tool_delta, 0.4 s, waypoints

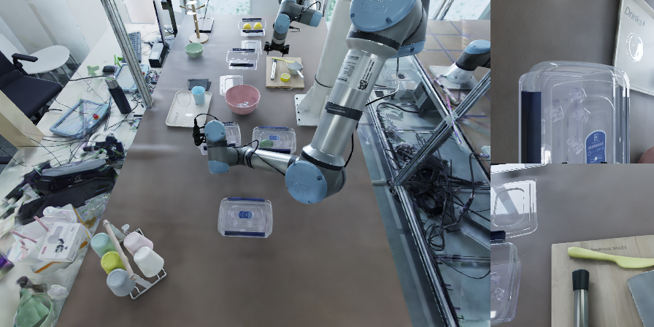R 184 874 1470, 0 86 51, 99 8 -14, 88. L -132 909 819, -7 79 61, -9 -62 78, 32. Camera 1015, 0 81 59, 100 0 0

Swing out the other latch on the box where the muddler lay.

R500500501500499499500 L500487492500501500499
